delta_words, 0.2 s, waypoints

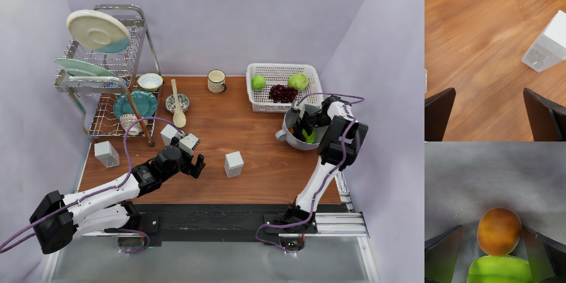R 380 915 557, -65 73 23, 43 9 90, 77. L -62 824 383, 56 47 68, 79 -6 -61, 86. Camera 965, 1 88 48, 100 -1 0

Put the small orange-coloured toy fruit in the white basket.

R down 12 away 6 tipaway 2 tipleft 1 close 1 L right 48 up 21 near 5 tipnear 3 cw 13 tipleft 5
